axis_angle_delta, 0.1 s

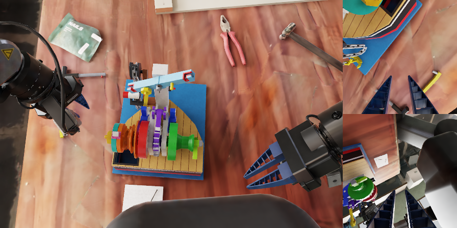R 199 -162 248, -30 74 -61, -88 2 47, 19. L 429 211 100, -3 -33 -94, -54 80 -26, 31. Camera 134 -7 775, 37 -3 -93, -7 -100 0

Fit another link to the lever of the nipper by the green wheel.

right position: 0.0 0.0 0.0; gripper: 1.9
left position: 0.4 3.8 -2.1; rotation: 0.52 -0.54 -0.66 17.4; gripper: 3.1
